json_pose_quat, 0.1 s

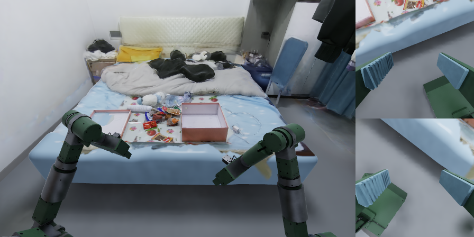R 524 -188 225, 30 22 -93, 58 -82 0, 86. L 623 229 253, 39 -17 -90, -40 -92 0, 77. Base. Camera 136 -3 786, 80 -1 -59, -2 -100 0
{"right": {"position": [0.524, -0.188, 0.225], "rotation": [0.059, -0.936, -0.297, -0.178], "gripper": 0.086}, "left": {"position": [0.623, 0.229, 0.253], "rotation": [0.044, 0.954, -0.201, 0.216], "gripper": 0.077}, "base": [0.000, 0.000, 0.000]}

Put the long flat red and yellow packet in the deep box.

{"right": {"rotation": [0.059, -0.936, -0.296, -0.178]}, "left": {"position": [0.623, 0.229, 0.254], "gripper": 0.076}, "base": [0.009, 0.003, 0.000]}
